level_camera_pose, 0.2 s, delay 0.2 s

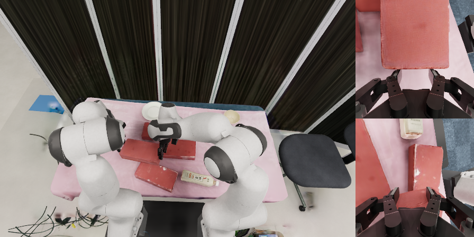R -57 1066 483, -9 92 -39, -29 -40 -87, 54. L -312 1103 546, 32 89 -32, -28 -23 -93, 53. Camera 1204, 2 82 57, 100 -3 0
R486767371491592461471460413054 L422776386532589468472477407053

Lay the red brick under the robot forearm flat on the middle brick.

R495769375486592463476461411054 L434774388529591471477477405053
